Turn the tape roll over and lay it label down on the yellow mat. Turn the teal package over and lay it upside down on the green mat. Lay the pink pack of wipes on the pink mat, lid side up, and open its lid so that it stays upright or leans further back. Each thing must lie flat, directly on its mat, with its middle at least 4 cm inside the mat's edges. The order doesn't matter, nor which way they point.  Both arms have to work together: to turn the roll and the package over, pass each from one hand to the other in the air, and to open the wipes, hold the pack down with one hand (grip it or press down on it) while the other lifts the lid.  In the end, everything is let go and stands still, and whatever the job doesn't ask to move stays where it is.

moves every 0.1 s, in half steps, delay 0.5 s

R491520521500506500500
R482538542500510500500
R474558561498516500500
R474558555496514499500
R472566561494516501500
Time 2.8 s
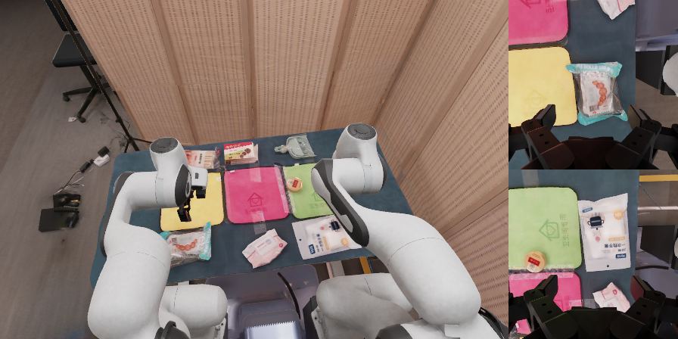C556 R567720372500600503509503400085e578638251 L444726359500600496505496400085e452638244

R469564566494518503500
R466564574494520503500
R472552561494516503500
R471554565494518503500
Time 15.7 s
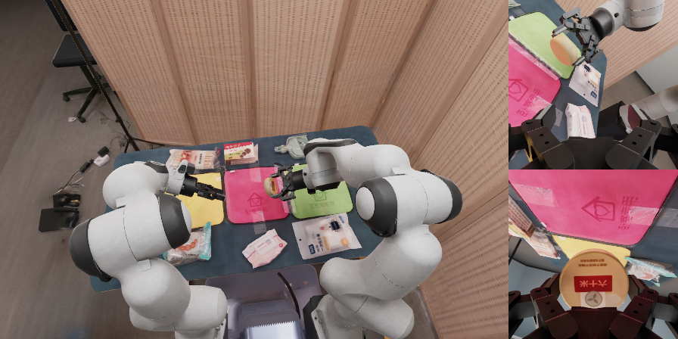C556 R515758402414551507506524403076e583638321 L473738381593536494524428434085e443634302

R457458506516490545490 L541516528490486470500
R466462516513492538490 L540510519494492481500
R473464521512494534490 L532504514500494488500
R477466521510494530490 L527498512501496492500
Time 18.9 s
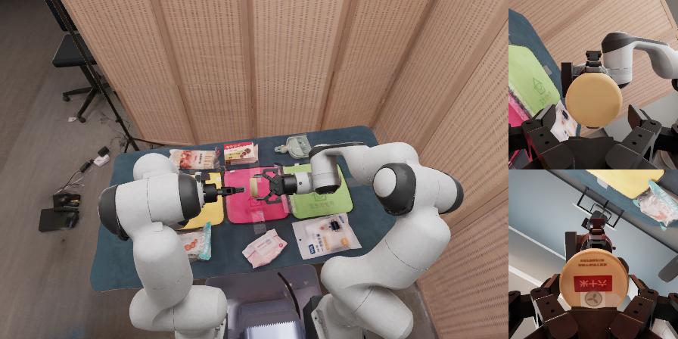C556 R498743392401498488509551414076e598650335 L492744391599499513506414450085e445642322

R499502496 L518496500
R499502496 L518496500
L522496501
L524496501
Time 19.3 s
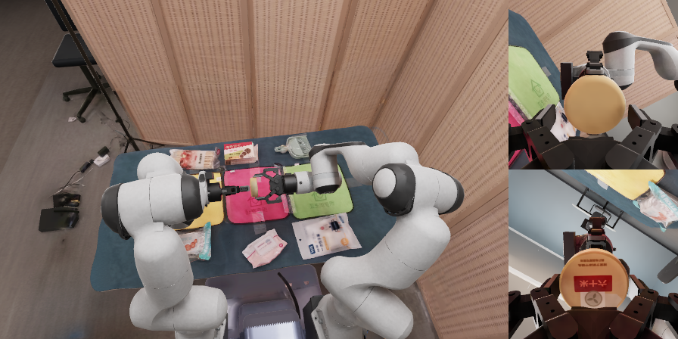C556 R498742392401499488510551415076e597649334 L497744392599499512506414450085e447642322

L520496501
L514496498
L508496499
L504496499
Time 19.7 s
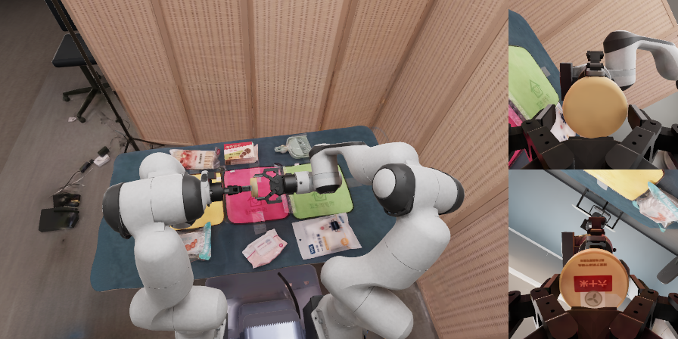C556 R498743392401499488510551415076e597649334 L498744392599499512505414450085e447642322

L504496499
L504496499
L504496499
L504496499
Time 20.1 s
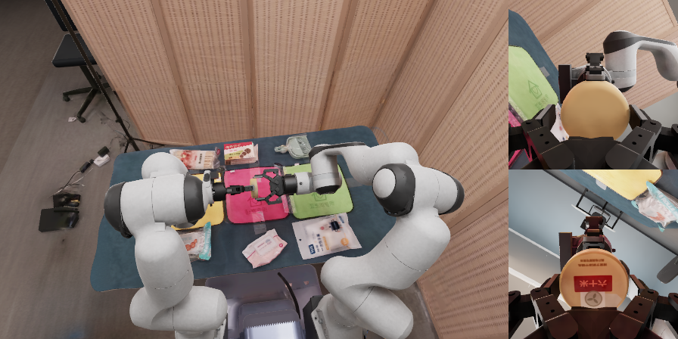C556 R498743391401499488510551414076e597649334 L500744392599499512505414450085e448642322

L504496499
L502496498
L502496498
L500496498
L500496498
L498496500
hold
R501500504
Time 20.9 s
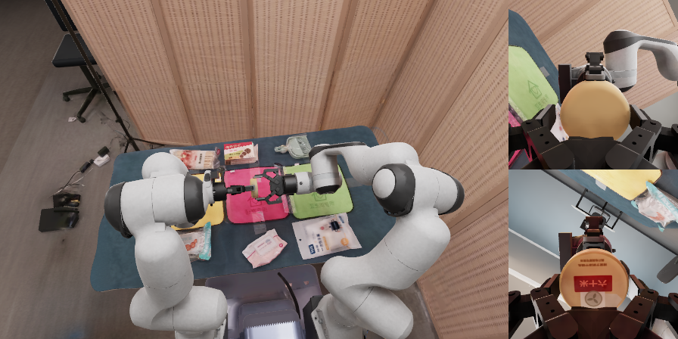C556 R498743391401500488510550414076e597649334 L501744392599499512505414450085e448642322

R501500504
R503500504
R503500504 L498498500500500500460
R503500504 L498498500500500500460
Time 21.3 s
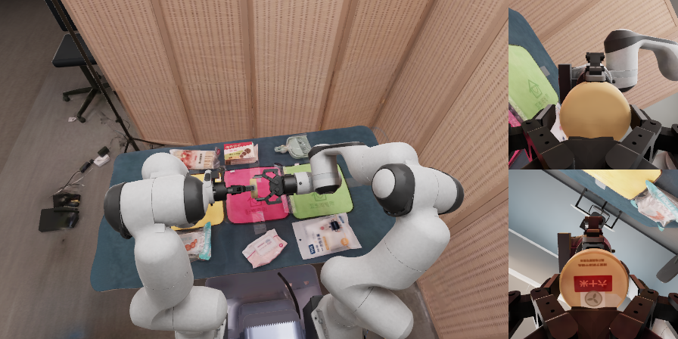C556 R498743391401500487511550414076e597649334 L501743392599500512506414450085e448642322

L498498500500500500460
L498502500500500500460
L498502500500500500460
L498502500500500500460
hold
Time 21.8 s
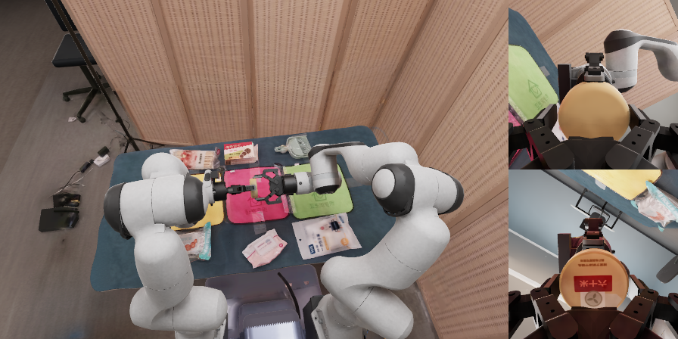C556 R498743391401500488510550414076e597649334 L501743392599500512506414450079e448642321

hold
hold
hold
hold
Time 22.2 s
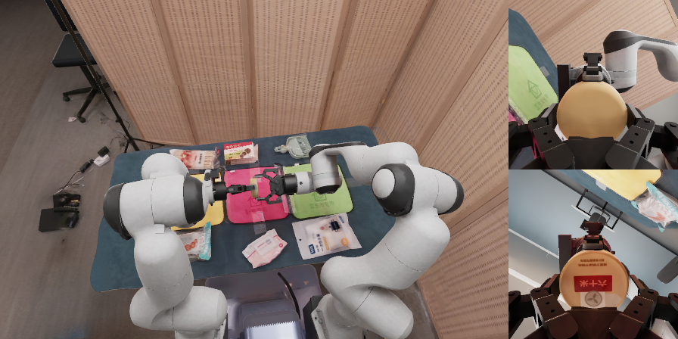C556 R498743391401500488510550414076e597649334 L501743392599500512506414450076e448641321

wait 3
R508498501500500500514
R518498502500500500509
R548498506500500500509
R577500510500500500506
R603506512
R587510510
R568518505504486484500
R542524500509472475500
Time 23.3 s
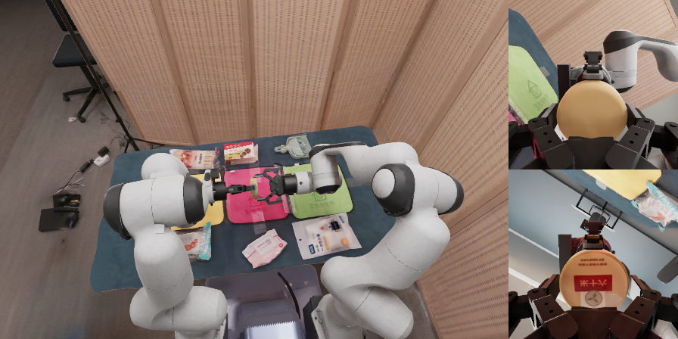C556 R499742391401499488510550414082e597648334 L501743392599500512506413450076e448641321

R520526499512462467500 L472502498499502504490
R508526503515458466500 L444506497499502508490
R504524503512468471500 L440508496499502508490
R504528503512466469500 L429518505497502522490
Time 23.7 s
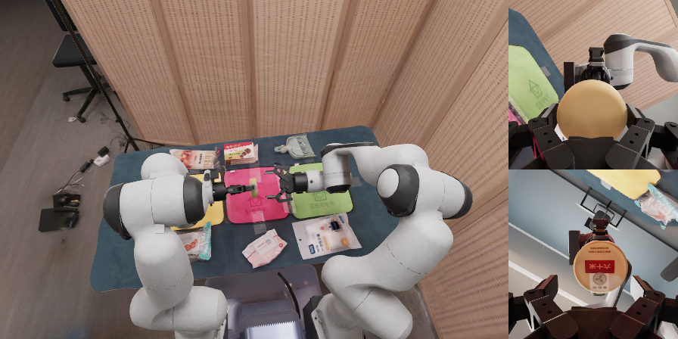C556 R510741394401497490507551414085e600648332 L501743392599500513506413451076e448641321

R508534501514464468500 L426526512495502536490
R510538503517460466500 L423532520492502547490
R509536509521460464500 L420528524491502553490
R509536511523460467500 L418526523491502555490
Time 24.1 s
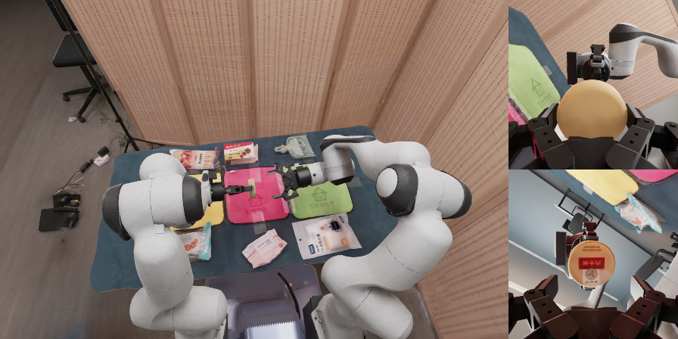C556 R512742394404511473529554421085e599648333 L496745392599502513509413451076e447641321

R509536511523460467500 L418526521491500555490
R510538513524460469500 L418530521491500555490
R512538514524458469500 L421532520491500555490
R514538516526458471500 L423534520491502555490
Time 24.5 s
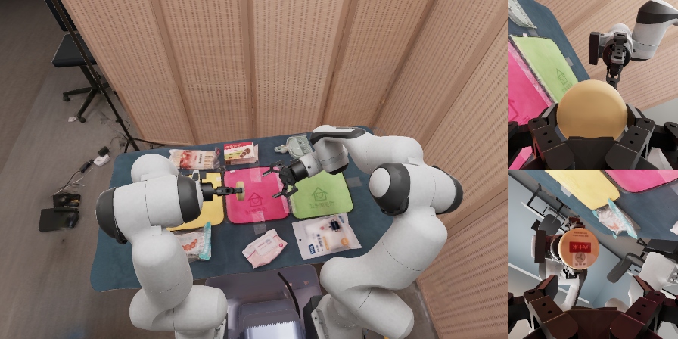C556 R511745393413526458550555433085e594648335 L484752394597522513526415454076e445640318

R514538518526460471500 L422536522491502555490
R511538520528460473500 L422536524491500555490
R513540520528460473500 L422536526491500555490
R513540522529460476500 L422534526491500555490
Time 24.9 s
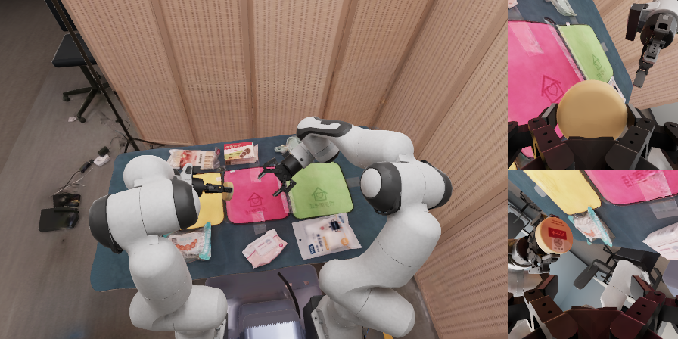C556 R509747393426542447567554449085e590648336 L472757396588546513547422458076e445638314

R513540524531460478500 L420534526491500555490
R513540526533460480500 L420536528491498555490
R512540528535460482500 L417538529491498555490
R512540530538458485500 L415544531491498555490
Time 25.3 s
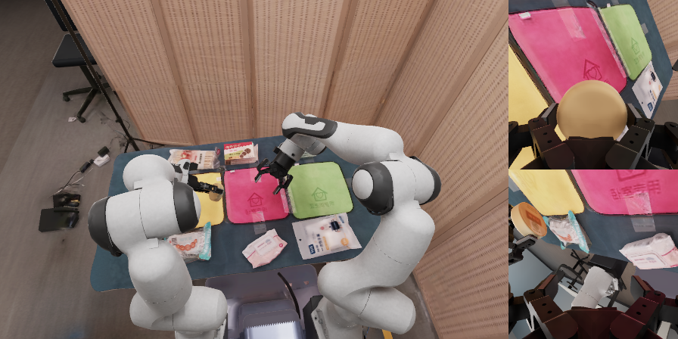C556 R508749393444558440582550472085e585648338 L459764399571570510568437462076e446637312

R514540530540456487500 L415548533491500555490
R514536528542456487500 L413552535491500555490
R514534528542456487500 L412556537490500557490
R515532526544456490500 L425566534491498549490
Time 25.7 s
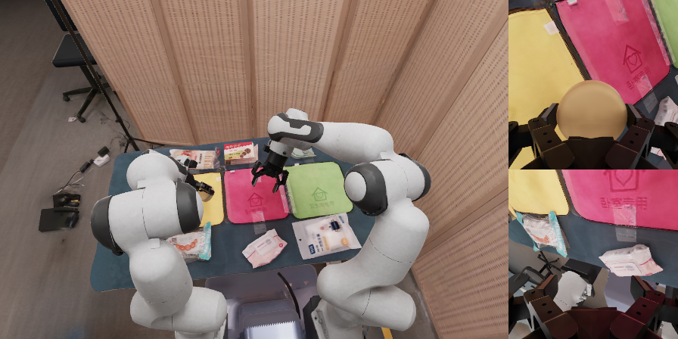C556 R508751394463571440590543495085e580648338 L446769401548587507583457465076e447637313

R517532522542456489500 L439574534492498541490
R520528517533466492500 L458560529494500529490
R522522513523476493500 L473558525497502520490
R524518513515486496500 L483552522498502512490
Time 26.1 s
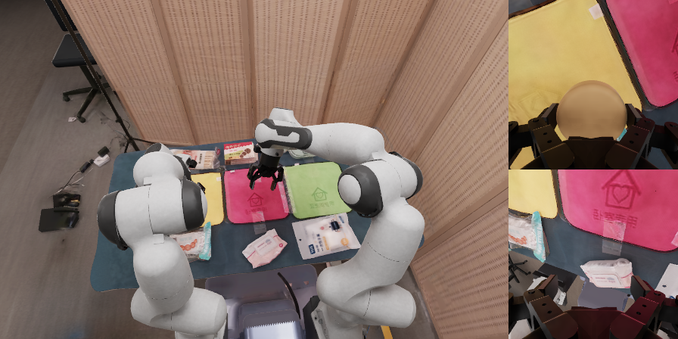C556 R506755395479582446591536519085e576648338 L433775403523597503592480467076e449639316

R526518516510490497500 L489536519501502508490
R524520517510492499500 L493536519
R524520517510492499500 L499534520
R520518513506494499500 L499536520
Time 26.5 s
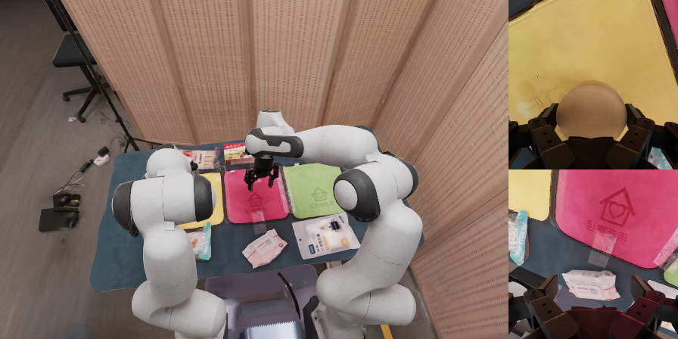C556 R505757397490590457587528539085e572646336 L425784405505600500595495469076e452643324

R515510506 L499530520
R508504503 L497528522
L497526522
L499526522
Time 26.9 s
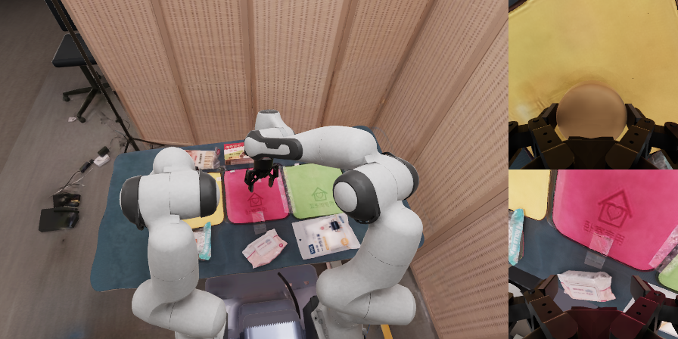C556 R506757397492591460586526543085e572645334 L423789405501600499595499468076e454646328

L499528522
L499528520
L497524520
L497518520
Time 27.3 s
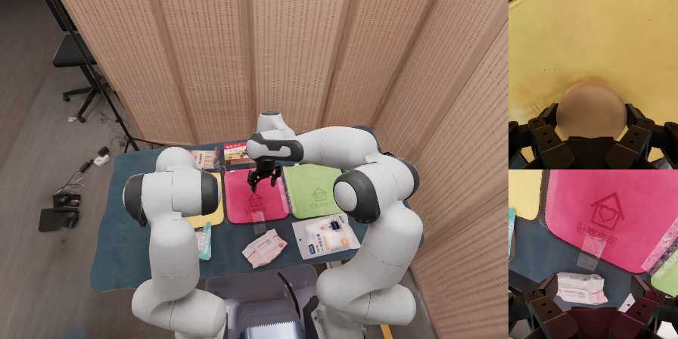C556 R508759399494592461586525545085e572645335 L423793405500600499595499469076e454648330

L497514522
L499510522
L499510520
L499510520
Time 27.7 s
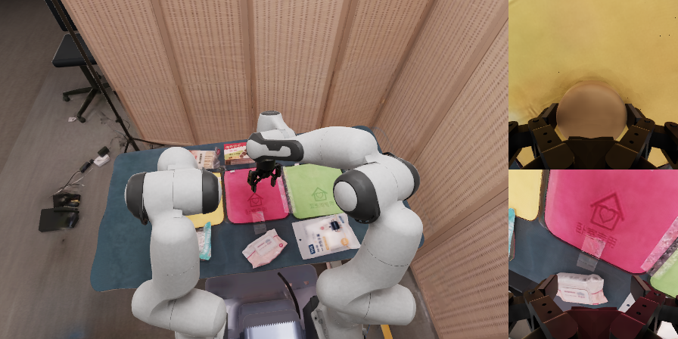C556 R508759399494592462585525545085e572645335 L424795405500600499595499469076e454649332

L499510520
L498508516
L498508512
L499508506
L500508502
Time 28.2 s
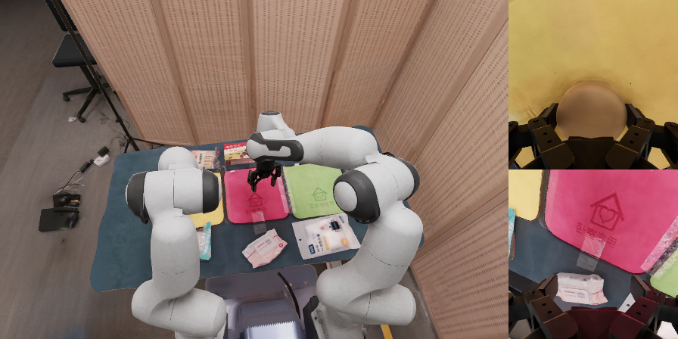C556 R508759399494592462585525545085e572645334 L423796405500600499595499469076e454650333

L500508498
L500508498
L500508498
L500508498
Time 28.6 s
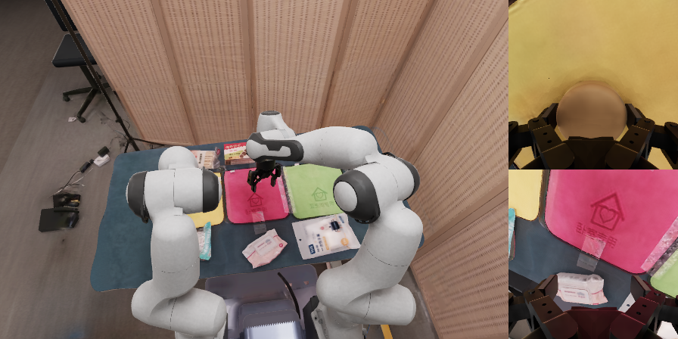C556 R508759399494592462585525546085e572645334 L423796407501600500595499468076e454651334

L500508498
L500508498
L500508498
L500508498
R500500500500500500460 L500496498498500502514
R500500500500500500460 L500482498498500502509
R500500500500500500460 L500452498498500502509
R500500500500500500460 L501422496
R500500500500500500460 L501410492
R476502483504494501460 L501400474497496494500
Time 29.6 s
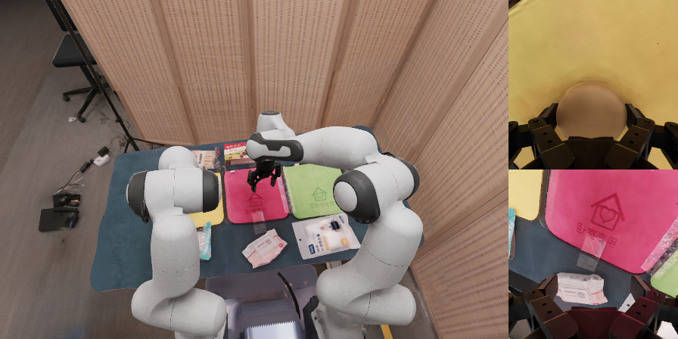C556 R508759399494592462585525546083e572645334 L423796408501600500595499468076e454651334

R450504467510490499474 L500400456496492485500
R433508455512486500489 L496406441494490481500
R422510447516484498500 L490424422493488475500
R425510446518484498500 L488442410494488469500
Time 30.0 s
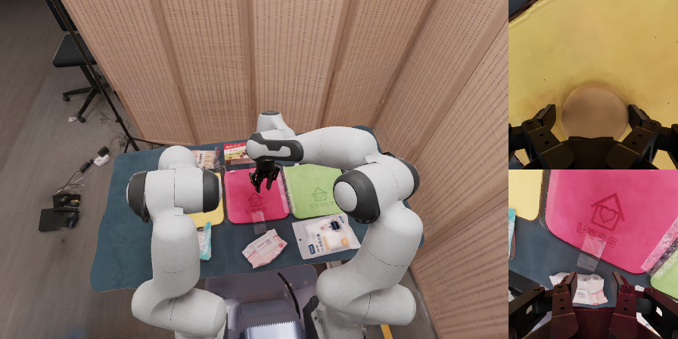C556 R508759399494592462585525546034e572645334 L422794410500600501594500467085e454650333

R430508448518486498500 L490458406495488465500
R434508451520486499499 L493466404497488463500
R434508453520488499499 L496468407497488463500
R433510455518488498499 L502466411497488463500
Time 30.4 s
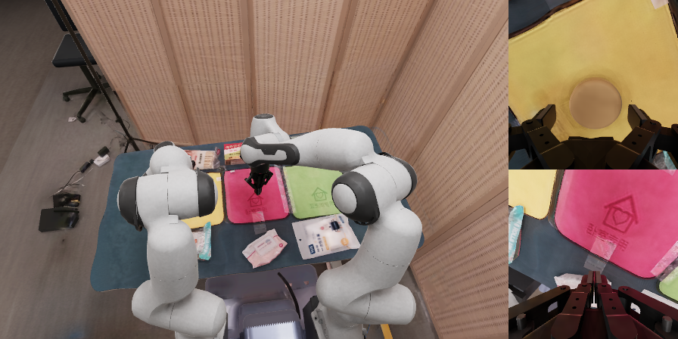C556 R501760394494593463582525551001e570645333 L421784409505600501595496470085e452645327

R431510455518488498499 L503464414497488461500
R429510454518486500499 L503462416499486462500
R429510456518488500499 L501462417499488462500
R427508456518488500499 L501460415499488462500
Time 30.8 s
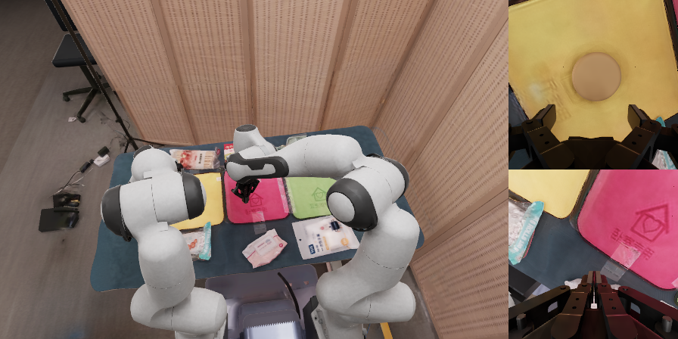C556 R489761385497595470577521560001e566643330 L416780400519598500595481477085e446642321

R425510454518488500499 L501460415499486462500
R425510456518488502499 L505460420499486462500
R423512455516486502499 L505460420499486462500
R421514455516486502499 L505462420499488462500
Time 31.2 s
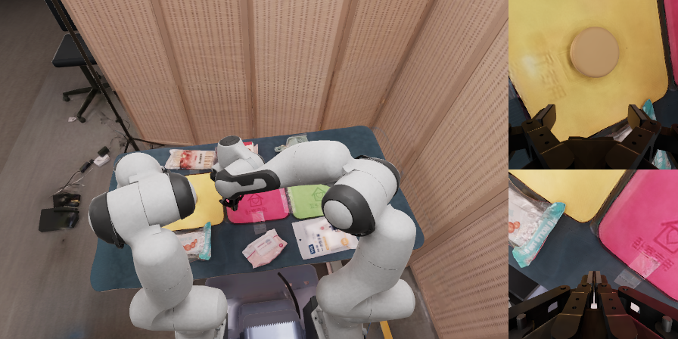C556 R478762377500597477572516568001e561642328 L412780390535594500592465483085e441641319

R421516457514488504499 L504464424499488464500
R415518456514488504499 L502468424499488462500
R413520458512488504499 L502472426499486462500
R410520462512488504499 L500476427497488461500
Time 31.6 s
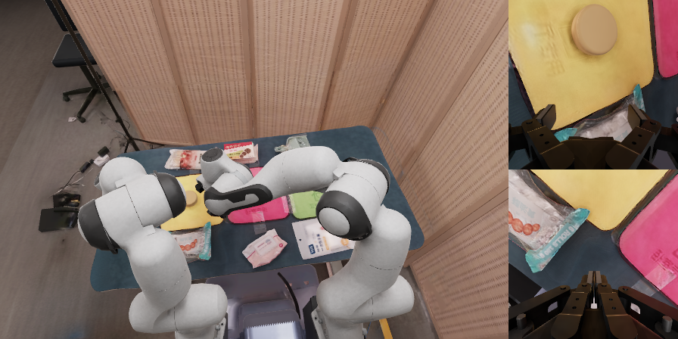C556 R467763370502599486566510575001e556642326 L408778381550586503586450490085e437640317

R425546474507492505499 L494476421496486457500
R439574486505496505499 L487474416496484453500
R460570501 L490478438497488463500
R473556508 L484478435497488461500
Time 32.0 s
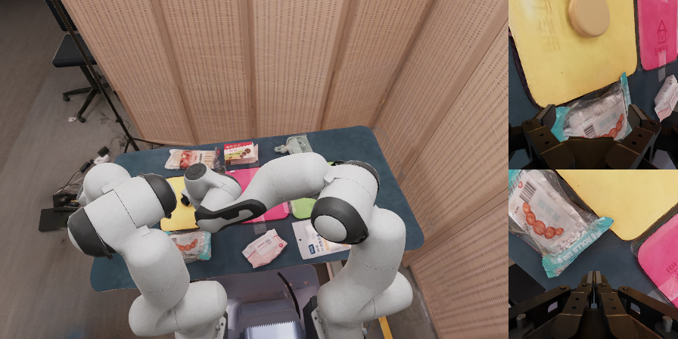C556 R457763361502600495559503581001e552643325 L406775371564577507577437495085e432641315

R476532513 L485474431496488457500
R478514515 L487486430496488455500
R478506513 L483500433495488459500
R483504508 L487508446496490467500
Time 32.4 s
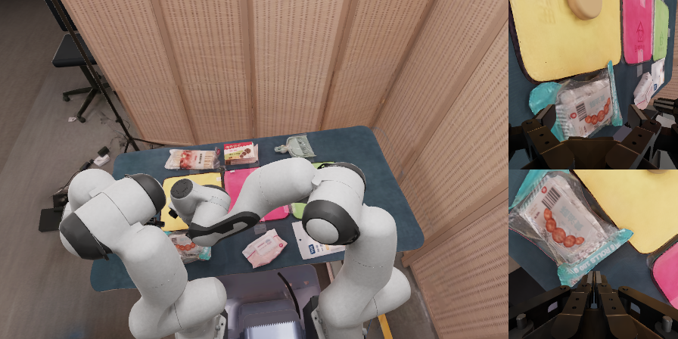C556 R448767355502600501553498585001e546645325 L403773360576564512564423501085e426643316

R488506500 L498516467497494477500
R494508499 L506514487498500484500
R498506498 L512508498497502490500
L514500502497504490500
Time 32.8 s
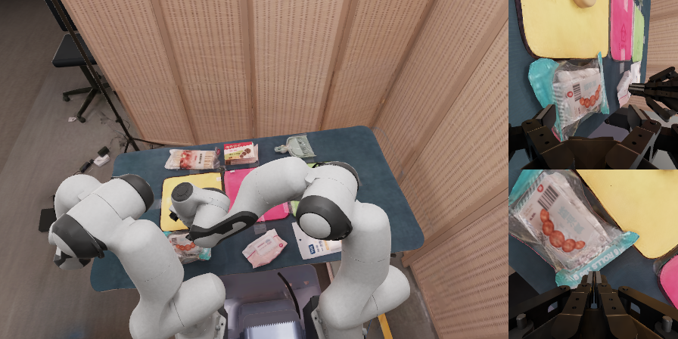C556 R447772356502600500553499584001e544648329 L399773351585549517549413505085e418648318

L512496500499502492500
L508494497499502492500
L509494495499500494500
L507494495499500494500
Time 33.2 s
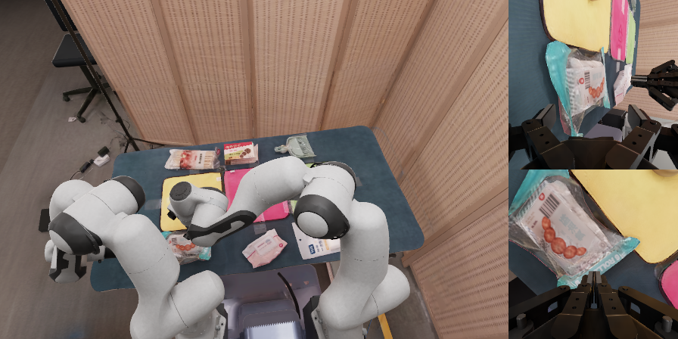C556 R445773356501600500554500584001e543650329 L397779345588542521541409508085e410655323

L507492495499500494500
L507488495499500494500
L507484495
L507482495
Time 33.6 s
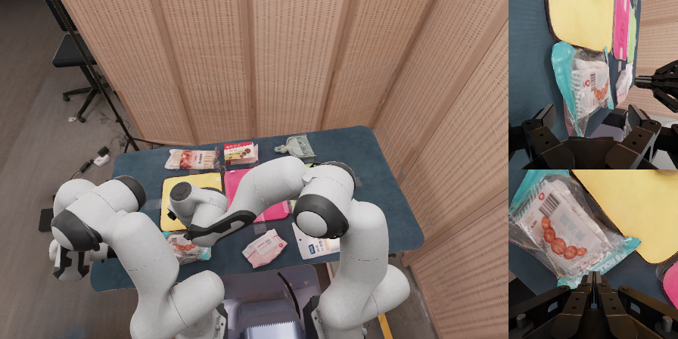C556 R445773356501600500555500584001e543650330 L397782346589541520540409508085e409658325

L507480495
L506478497
L504480497
L503484496
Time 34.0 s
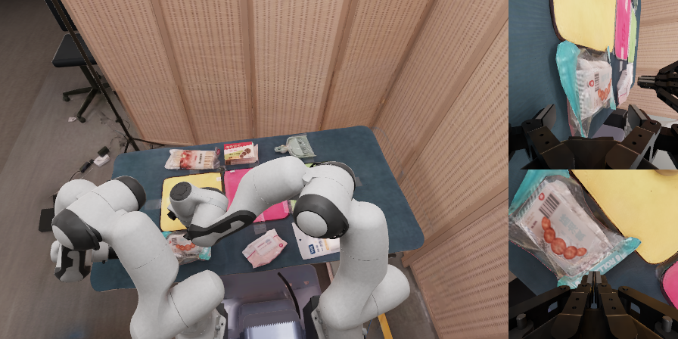C556 R445773356501600500555500584001e543650330 L398784346589541520540409508085e408659326

L501488496
L501490496
L501492496
L503492496
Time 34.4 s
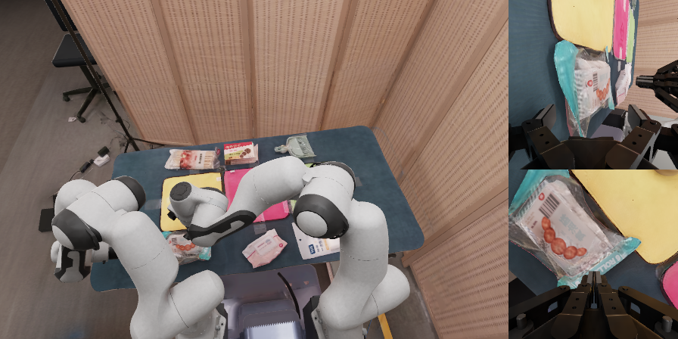C556 R445773356501600500555500584001e543650330 L398783346590539520538408507085e408660326

L503494496
L505496495
L505500495
L504502497
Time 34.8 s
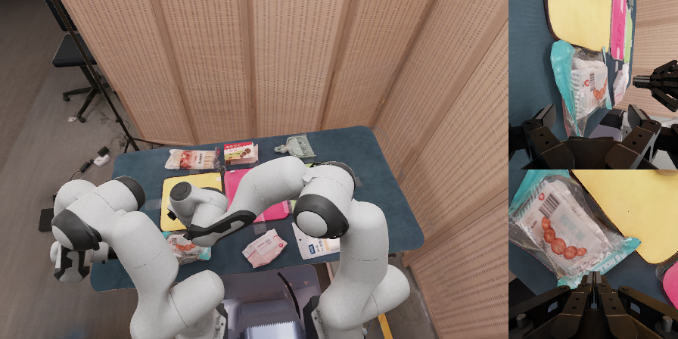C556 R445773356501600500555500584001e543650330 L398782346590538520537408508085e408659326

L504502497
R504502499 L504502499
R504502499 L504502499
hold
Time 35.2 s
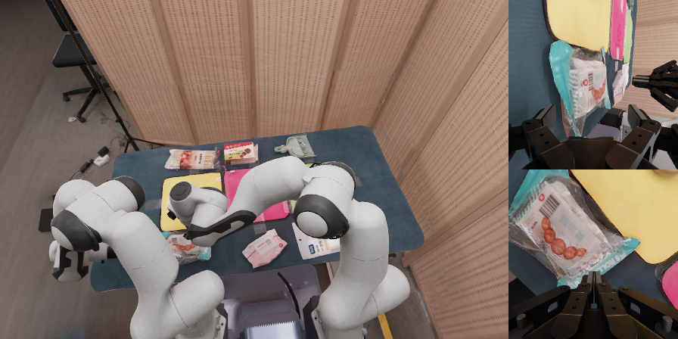C556 R445773356500600500555500584001e543650330 L398781346590539520538408508085e408659325

hold
hold
hold
hold
hold
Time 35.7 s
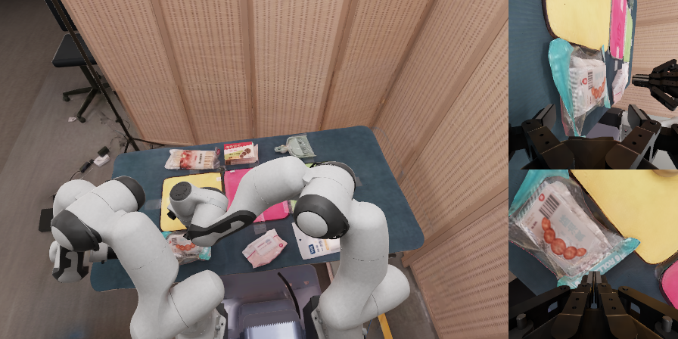C556 R445773356501600500554500584001e543650330 L398781345590538519537408508085e408659325

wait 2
R502526500 L502510500500500502471
R504554501 L504516501500500502471
R506576501 L504524501500500502474
R502590500 L504528503500500502490
R494576499 L503526504
R488568496 L501530504
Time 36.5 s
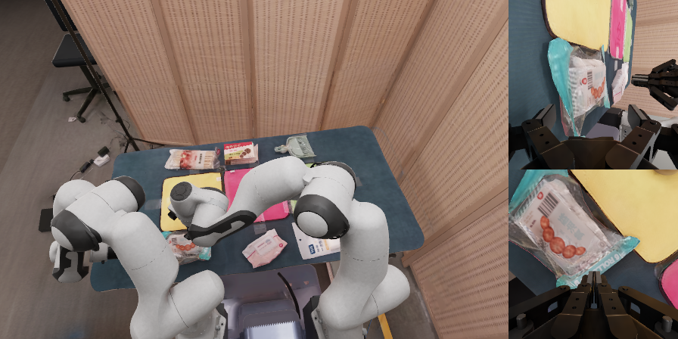C556 R445773356501600500554499584001e543650330 L398781345590538519537408508082e408659325

R484560498 L501534504
R482542500 L499534504
R482542502 L499538504
R481540504 L499540504
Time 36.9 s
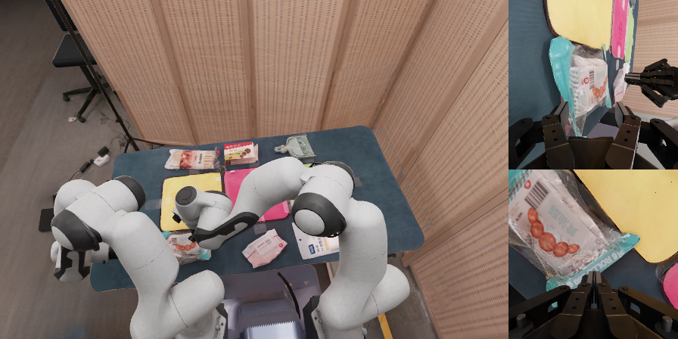C556 R448780357501600501553498585001e543651331 L399782345590539519538408509056e408659325

R481536504 L499538506
R483538504 L497534506
R483538504 L495530507
R483536504 L493526509
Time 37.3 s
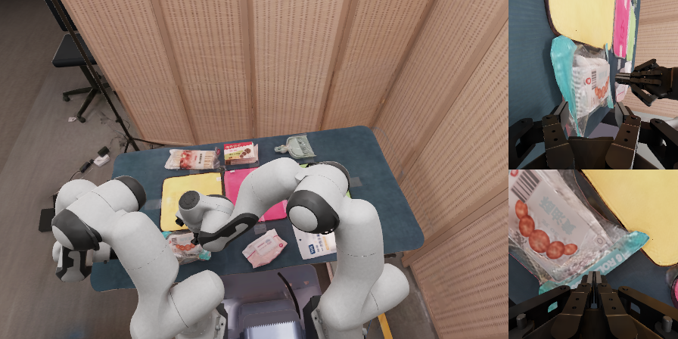C556 R449787356501600500553499585001e541654334 L400783345590540518539408509056e408659326

R483538504 L493524509
R481538504 L493522507
R481538504 L493516505
R481534504 L493510505
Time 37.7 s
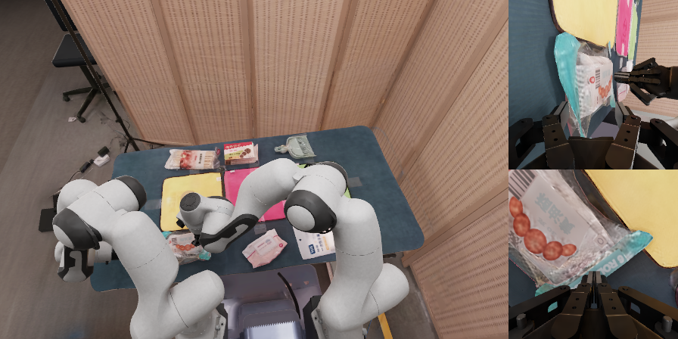C556 R449790356501600500553499585001e540656335 L401785345590540517539408509056e408660326

R481530504 L493504505
R483528504 L494498503
R483528504 L496496503
R483526504 L496496503
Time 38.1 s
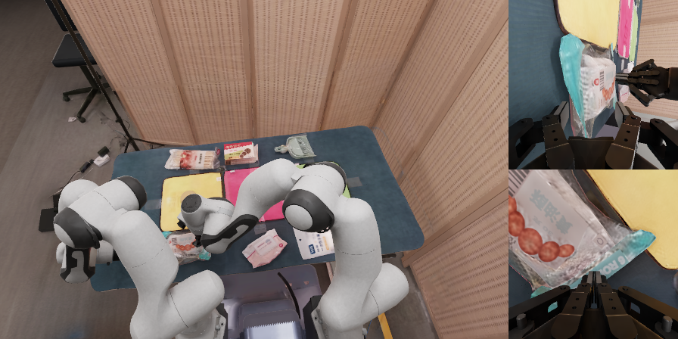C556 R449792356501600500553499585001e539657336 L401788345590539519539408509056e407662327

R486522502 L500496500
R488512500 L504496499
R494506499 L504496497
L504496497
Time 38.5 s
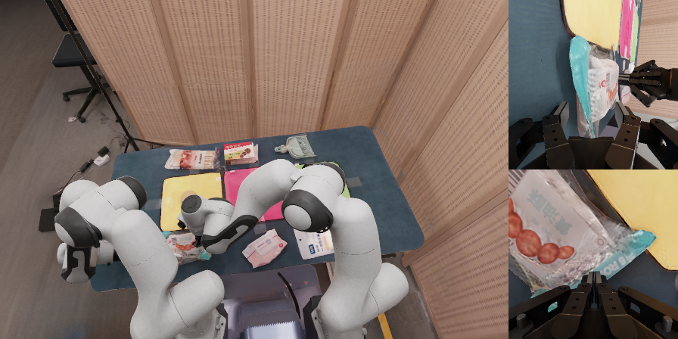C556 R449793356501600501554499584001e538657336 L400789346590539519538408509056e407663328

R500492500 L504496497
R502492500 L504496497
R502492500 L504496497
R502492500 L504496497
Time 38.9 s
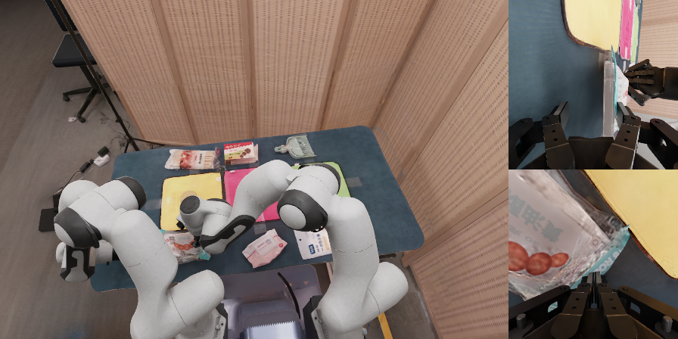C556 R447796357501600500554500584001e536660337 L399789346590540519539408508056e406663328

R502492500 L504498497
R504492501 L504498499
R504492501
R504492501
R504494501
R504494501
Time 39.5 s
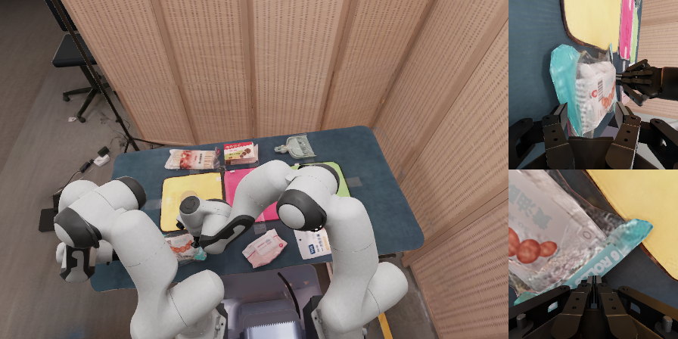C556 R447797356501600500555500584001e536661338 L399789346590539519539408508056e406663328

R504478501 L494496497
R506462501 L489496492500498500500
R506450499 L485496490500496500500
R510442497 L480494485500494500500
R505448493497496496499 L478494485500494500500
R500458488495494495499 L480494487
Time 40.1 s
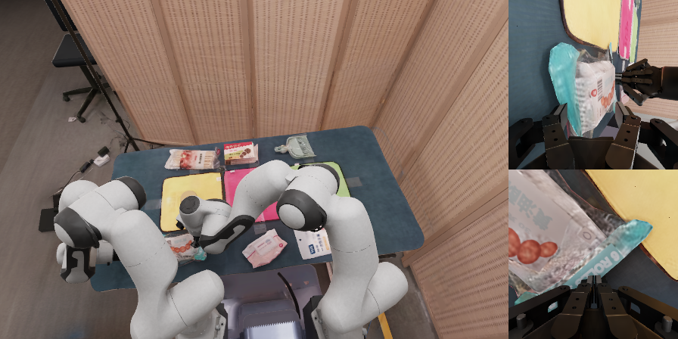C556 R447796357500600500555500584001e536660337 L400789346590539519538408508056e406663328

R496470487493492495499 L483496490500496500500
R499484490492494497499 L487496494
R495490493492494497499 L489498494
R495494495492494497499 L488498496
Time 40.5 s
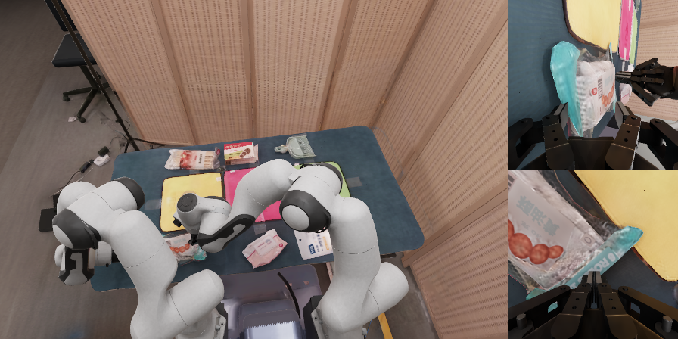C556 R445790358499600502554499584001e537658336 L398789345590539521538408509056e405663327

R491494495492492497499 L488498496
R487492494492492497499 L487498494500498500500
R485492492492492497499 L487498494
R485496492492492497499 L485498494
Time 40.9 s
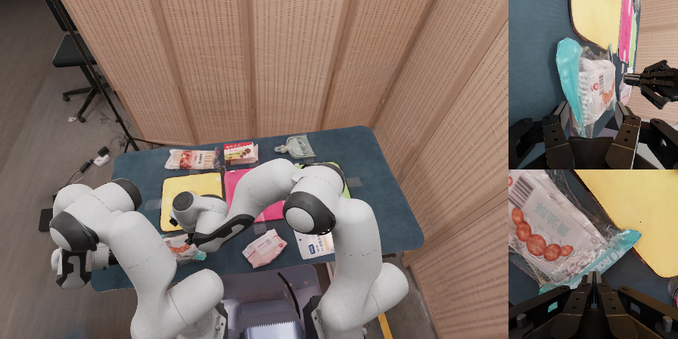C556 R443785357499600503553498585001e538656334 L397788343589539524537408510056e404663326

R489500492491494495499 L486498496
R493504491491494495499 L490498499
R495506491490496497499 L490498499
R495508491490496497499 L492500501
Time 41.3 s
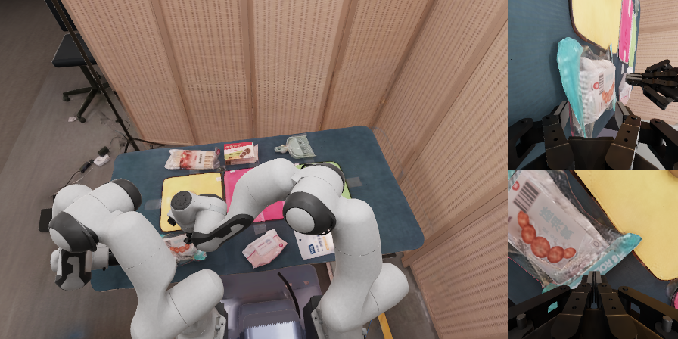C556 R442783357499600503551498586001e538656334 L396788343589538524537408510056e404663326

R497510492490496497499 L492500501
R497510492490496497499 L492500499
R495508495492496497499 L496502499
R494508497
